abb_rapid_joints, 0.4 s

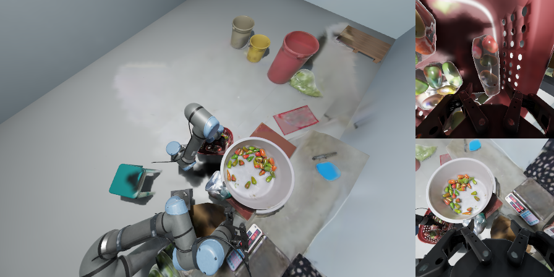R joints -73 -54 -113 -77 83 14, 371 -268 904, 45 -1 -89, 0 -100 0, 88. L joints -50 -124 -137 -30 87 54, 324 286 350, -24 -26 -94, -22 -92 31, 81. Camera 256 -32 1633, 2 30 -95, 100 -9 0
T_ROB_R: MoveAbsJ [-73.3,-54.4,-112.7,-77.5,82.6,14.4], vmax, fine, tool0;
T_ROB_R: g_MoveTo 87.6;
T_ROB_L: MoveAbsJ [-50.2,-123.7,-136.7,-29.8,87.2,54.3], vmax, fine, tool0;
T_ROB_L: g_MoveTo 81.4;

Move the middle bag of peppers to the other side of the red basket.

T_ROB_L: MoveAbsJ [-50.5,-131.0,-137.7,-21.7,87.0,54.0], vmax, fine, tool0;
T_ROB_L: g_MoveTo 81.5;
